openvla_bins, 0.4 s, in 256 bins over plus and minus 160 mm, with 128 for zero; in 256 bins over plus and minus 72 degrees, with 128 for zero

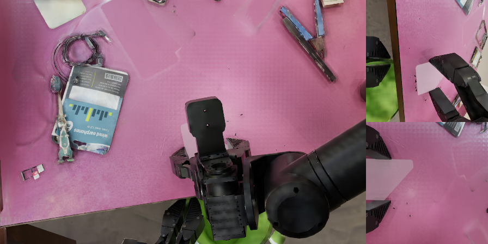R 41 48 1027, -9 -19 98, 98 -20 5, 71. L 12 147 1065, 30 -64 70, 94 9 -32, 9. Camera 1026, 0 -25 -97

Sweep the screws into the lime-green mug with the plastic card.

133 151 122 128 128 128 142 128 128 128 128 128 128 0
